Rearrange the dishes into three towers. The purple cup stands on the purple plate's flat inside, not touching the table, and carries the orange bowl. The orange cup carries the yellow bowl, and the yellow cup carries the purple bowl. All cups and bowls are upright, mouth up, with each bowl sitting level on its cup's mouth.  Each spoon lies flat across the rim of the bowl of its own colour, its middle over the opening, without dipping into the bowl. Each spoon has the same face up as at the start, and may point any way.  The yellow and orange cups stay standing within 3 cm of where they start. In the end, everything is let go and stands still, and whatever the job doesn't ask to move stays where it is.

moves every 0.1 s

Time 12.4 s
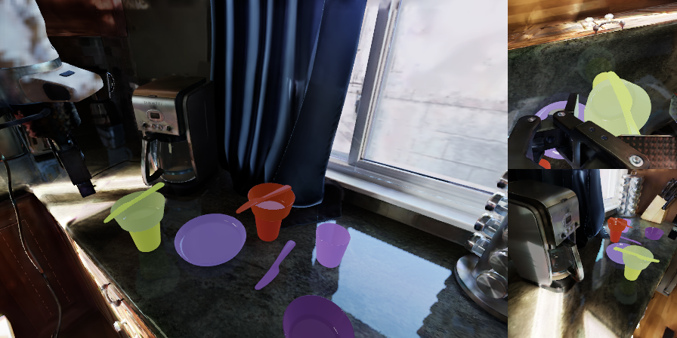C527 R419564352500599515434489574088e362488237

R508500501500500500460
R517500501500499500460
R532501502499497500460
R546501502499495499460
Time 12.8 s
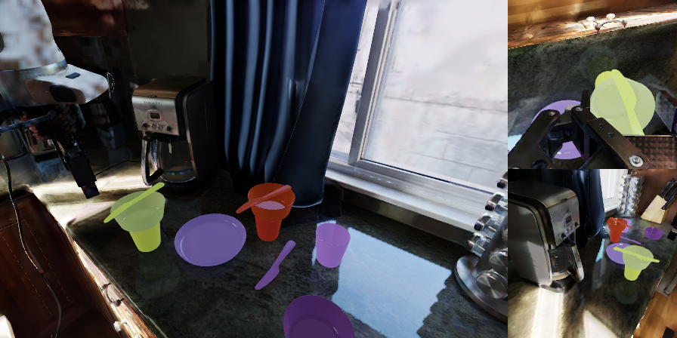C527 R423565352499599514433489574061e363487239

R551500503498494499466
R554501504498491499476
R555501505497489498485
R557502505497488498495
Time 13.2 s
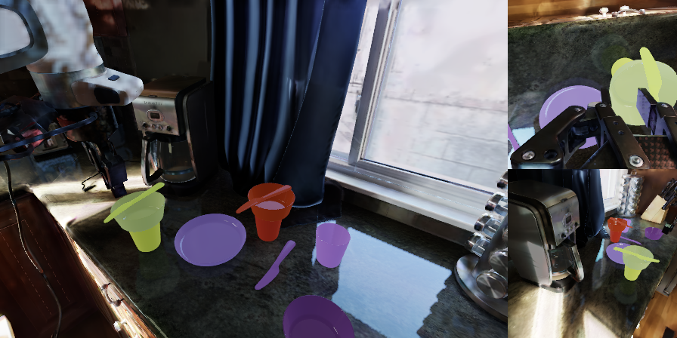C527 R436566352499599513428491569032e368481246

R543500505497491498500
R544501505497491498500
R547502504497490498500
R554503503497488497500
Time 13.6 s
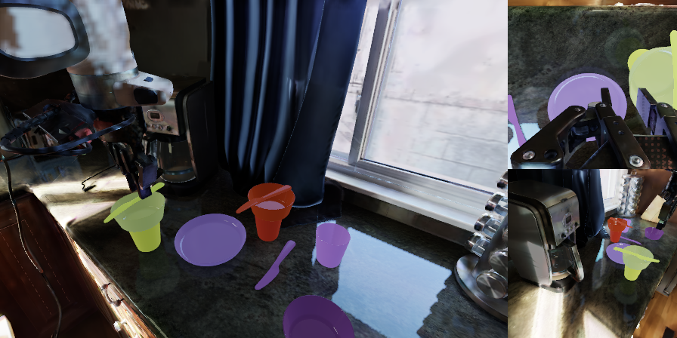C527 R447567352499600510422493562032e374477253

R543502503498491498500
R545503503498490498500
R548503503498489497500
R554504503497488497500
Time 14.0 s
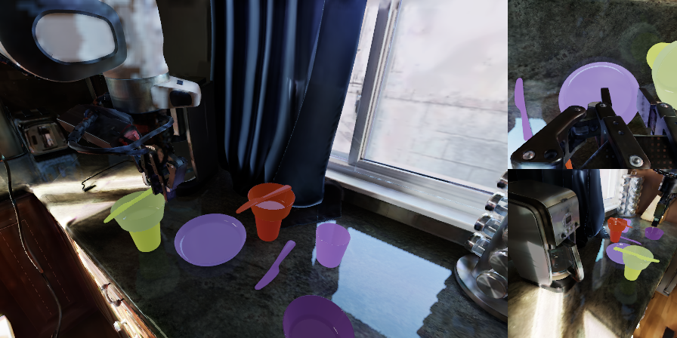C527 R458569352500600508417495555032e381474260

R544503502498491497500
R546504503497490497500
R548505503497489497500
R554506503497488497500
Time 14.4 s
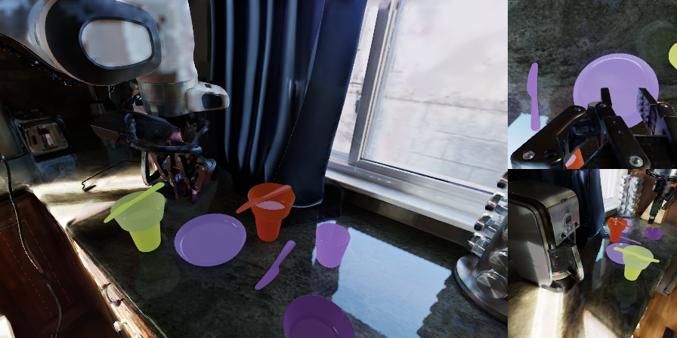C527 R469571353501600505412498547032e387473266

R544504503498491497500
R546506503498491497500
R549507504498489496500
R554507503498488496500
